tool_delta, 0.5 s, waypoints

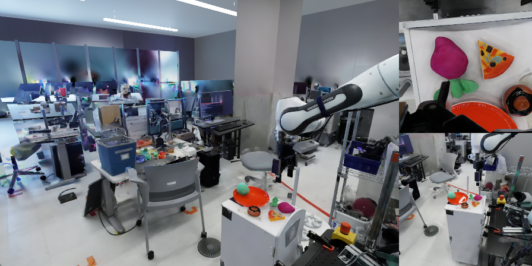R 362 441 840, 3 100 -9, -78 -4 -62, 88. Camera 626, 0 27 96, 100 0 0

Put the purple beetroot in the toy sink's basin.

R470442597504490502500
